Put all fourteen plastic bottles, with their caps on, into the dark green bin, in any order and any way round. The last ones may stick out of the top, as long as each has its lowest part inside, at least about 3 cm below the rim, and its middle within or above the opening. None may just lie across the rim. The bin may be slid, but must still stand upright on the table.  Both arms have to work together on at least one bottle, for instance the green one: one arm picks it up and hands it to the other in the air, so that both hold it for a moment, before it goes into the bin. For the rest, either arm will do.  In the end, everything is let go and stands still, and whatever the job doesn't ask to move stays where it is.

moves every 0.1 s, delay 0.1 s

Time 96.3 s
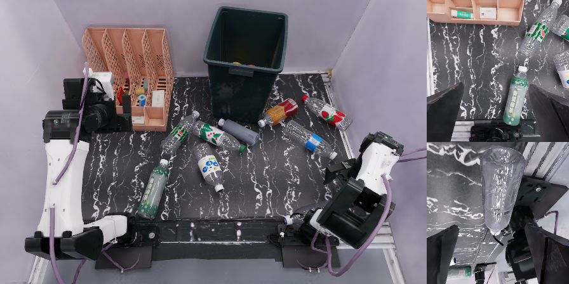C560 R602710326503599485528485405089 L426659366499572569600500502088

R502508491496504498500
R503503493497504498500
R502502492496504498500
R501501491496504499500
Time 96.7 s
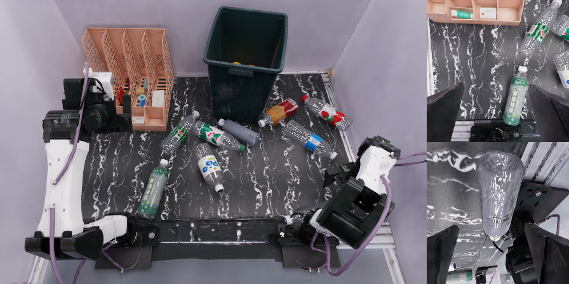C560 R602713326503599485527485405089 L426659366499572569600500502088

R500501491496504499500
R499501491496503499500
R498501493496502500500
R497500495
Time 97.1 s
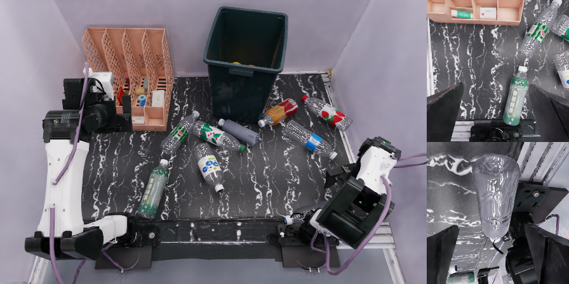C560 R603713325505599483525483405089 L426659366499572569600500502088

R497499496
R497499497
R498499498
hold
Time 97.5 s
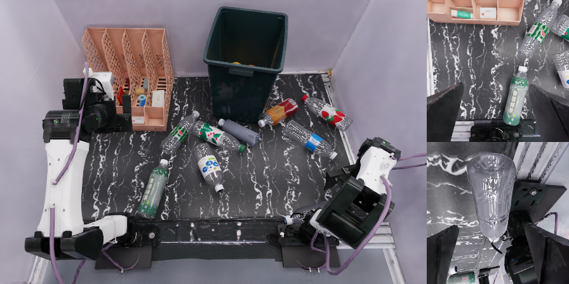C560 R603713324504598481524481405089 L426659366499572569600500502088

hold
hold
hold
R501512499
R501525496
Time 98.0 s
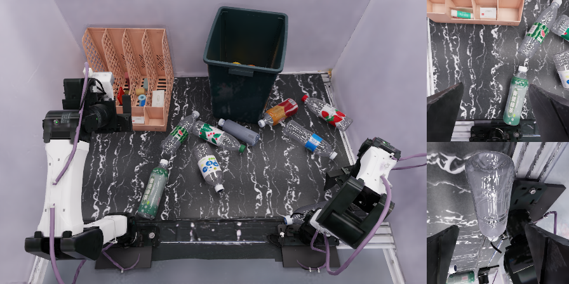C560 R602713323504598481524480405089 L426659366499572569600500502088

R502540494501500500500
R506549496
R510544501504500497500
R513538505504499496500
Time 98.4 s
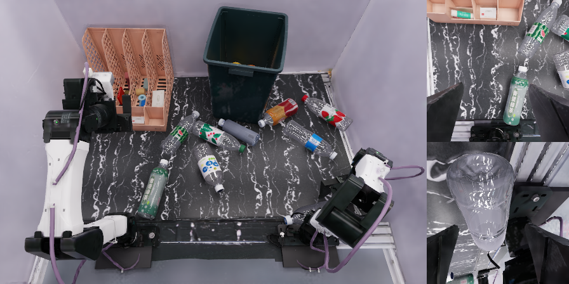C560 R600724318500597477522478405089 L426659366499572569600500502088

R514523509505498496500
R513513510505498496500
R511506508504498497500
R508504506502498498500
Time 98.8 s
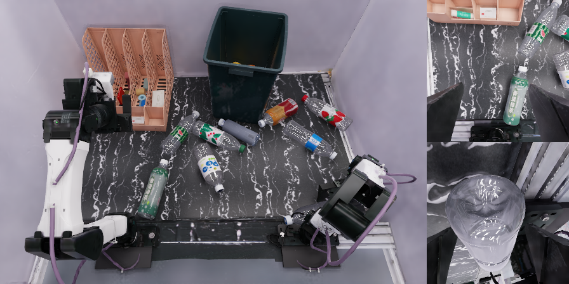C560 R602731319502598480522480405089 L426659366499572569600500502088

R506503504
R505503503
R504502503
R503501502
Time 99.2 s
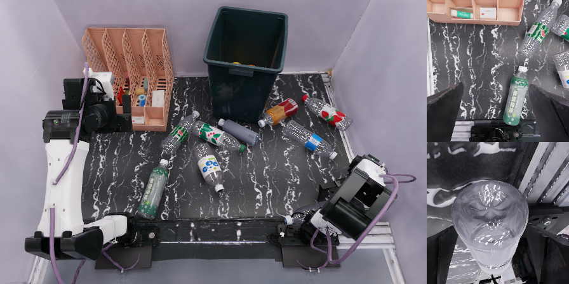C560 R602731320503598480523480405089 L426659366499572569600500502088

R502500501501500499460
R501500500500500499460
R500500500500500500460
R500500500500500500460
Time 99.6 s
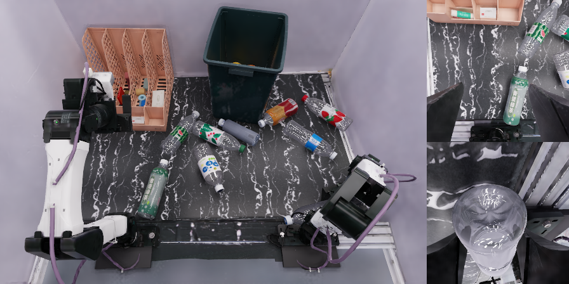C560 R603732320504598481523481405056 L426659366499572569600500502088

R500500500500500500460
R500500500500500500460
R497493503499502501490
R494487506499503502490
R492472519500503502490
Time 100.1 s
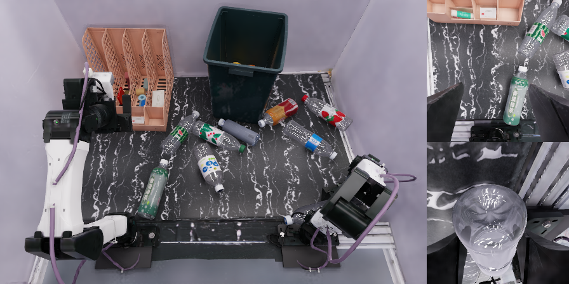C560 R603731320504598481523481405056 L426659366499572569600500502088

R490460531502503503490
R484448544508501502490
R477443549512502503490
R469435554518502504490
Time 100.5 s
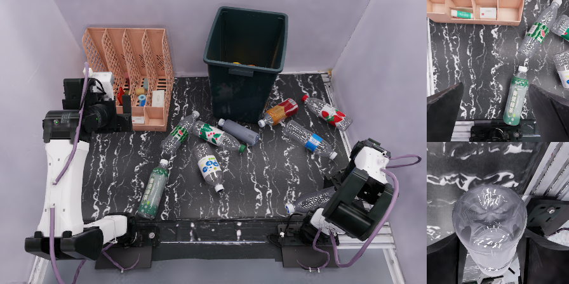C560 R603721331507599486525485404056 L426659366499572569600500502088

R466427559524502504490
R464420562530502504490
R463417562533502505490
R461416559535502508490
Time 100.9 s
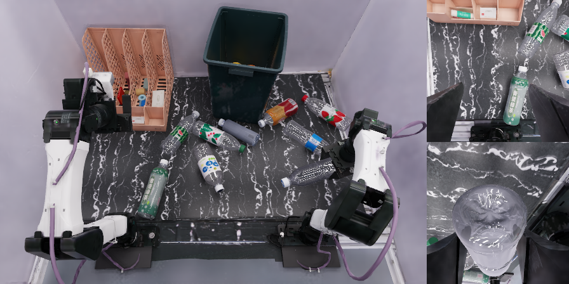C560 R597700350509599511529508405056 L426659366499572569600500502088

R461415559536502509490
R459412558536501511490
R458409558537499512490
R458404560539498513490
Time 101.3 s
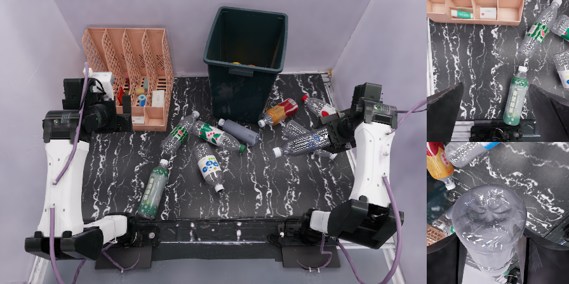C560 R587676367506590542530539413056 L426659366499572569600500502088

R459404561539497514490
R459403563538496515490
R458401564538495515490
R459401569538495514490
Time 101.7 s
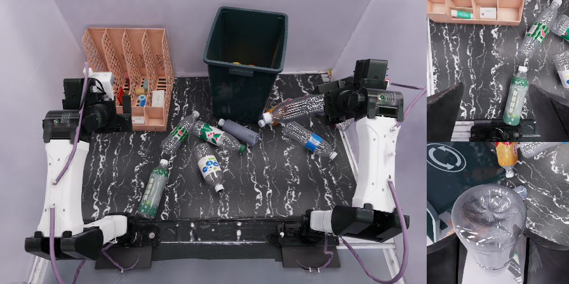C560 R577651383497572570527567431056 L426659366499572569600500502088

R459402573539495512490
R460409580538497509490
R462414585538498506490
R464425589538500499490
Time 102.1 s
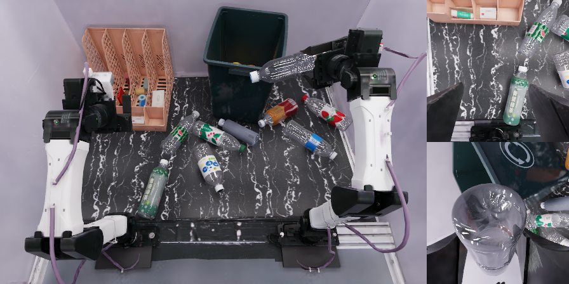C560 R565630404488548587524586455056 L426659366499572569600500502088

R466433591538502494490
R464457586534500482490
R461475582531497471490
R459500563523491460490
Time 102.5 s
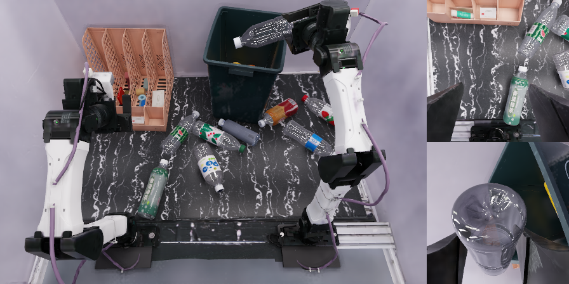C560 R554622433490527596532592477056 L426659366499572569600500502088

R457516548517486453490
R458527530511481451490
R460529519508478450490
R465532510505475454490
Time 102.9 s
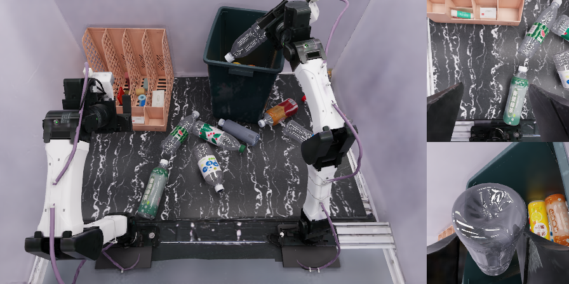C560 R541637448487527595569571489056 L426659366499572569600500502088

R469538505502473456490
R475546499497471461490
R480551497495470465490
R485550495493471471490
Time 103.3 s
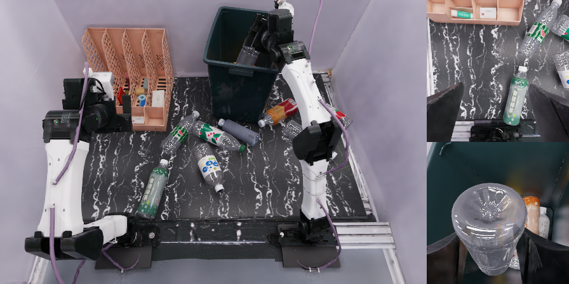C560 R535654451479539590593537505056 L426659366499572569600500502088

R489547493492473476490
R492534495494479484490
R492521497497484490490
R493502499501489496490
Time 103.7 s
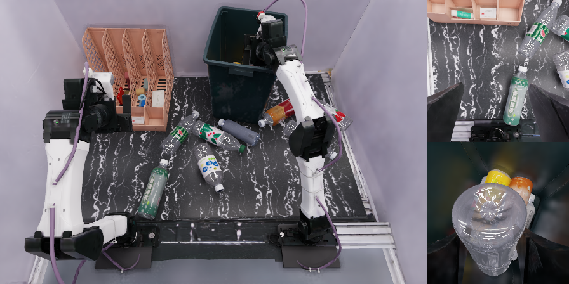C560 R534672449473556578596516522056 L426659366499572569600500502088

R494489501504492500490
R494484502505494502528
R494483503506495503528
R494483503506496503527
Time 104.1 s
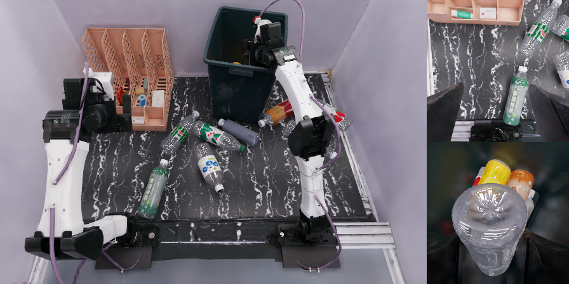C560 R534675448472559576596512526068 L426659366499572569600500502088

R493483503505496503500
R493484503505497503500
R495484503505498503500
R497491503503499502500
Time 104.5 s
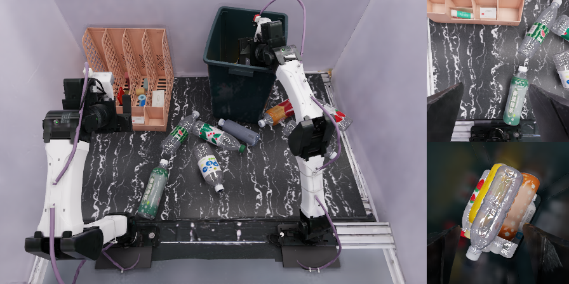C560 R533673448469557576595513529083 L426659366499572569600500502088

R499496501
R500498501
R501498501
hold
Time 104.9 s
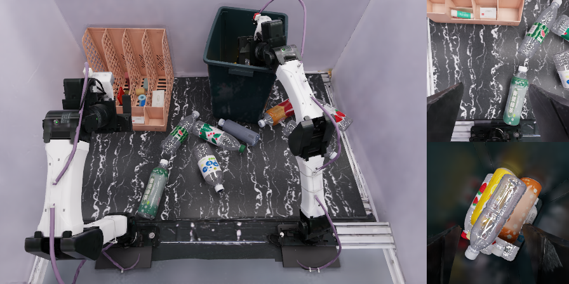C560 R532672449467555577594514531083 L426659366499572569600500502088

hold
hold
hold
hold
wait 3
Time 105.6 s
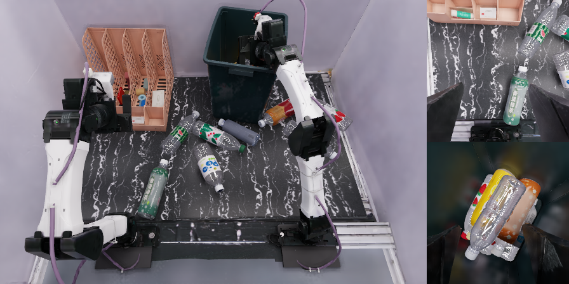C560 R532671449467555577594514530083 L426659366499572569600500502088

hold
R498491502504499500500
R496481505508498500500
R494462508515495501500
R492445509521493501500
R492429505525491500500
R494418499527490499500
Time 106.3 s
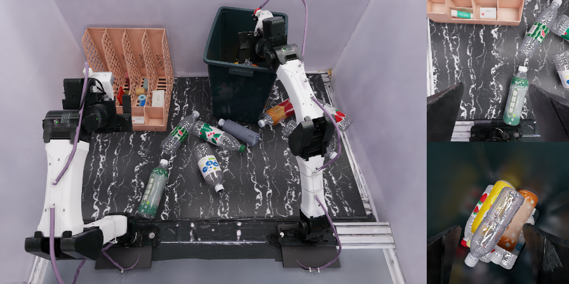C560 R531665452465547581593511534083 L426659366499572569600500502088

R511413484524491497506
R526411471521492495506
R554425456512496491505
R574443447505500488500
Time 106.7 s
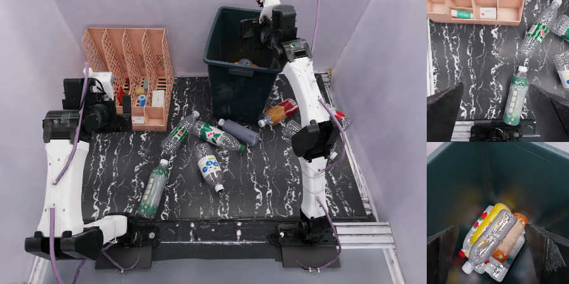C560 R534645451459530586591503542088 L426659366499572569600500502088

R586476442495503485500
R589505443487505484500
R582535445479504482500
R575555447474503481500
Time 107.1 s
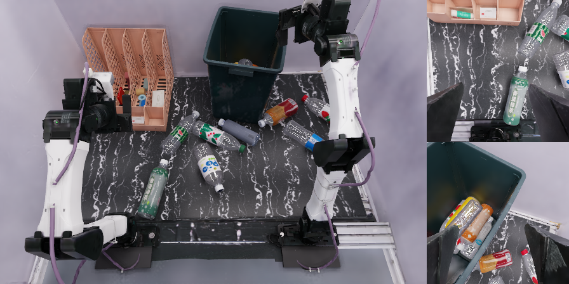C560 R564629436470530591594490534088 L426659366499572569600500502088

R555580449467497480500
R540593450464492480500
R524601452462486481500
R515604453462483483500
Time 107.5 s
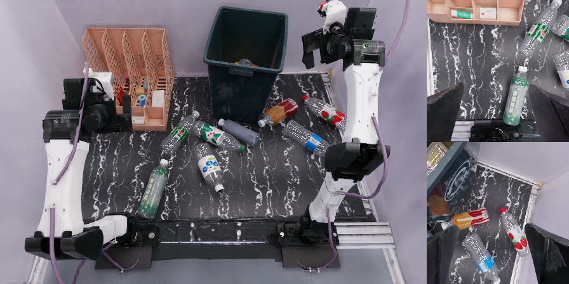C560 R584647424481557580592482534088 L426659366499572569600500502088

R512602454463480485500
R511600454464479487500
R510599457465477488500
R508604459465476489500
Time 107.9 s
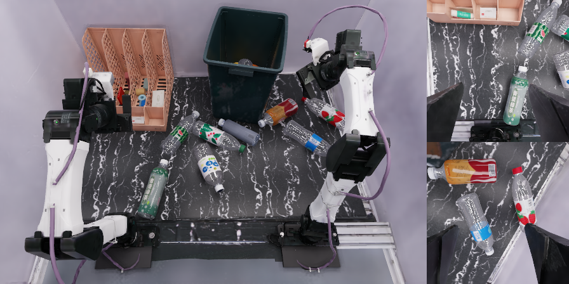C560 R589675413481582554582483554088 L426659366499572569600500502088

R503604466469478491500
R499599469472481493500
R494575475480486497500
R493552482487491499500
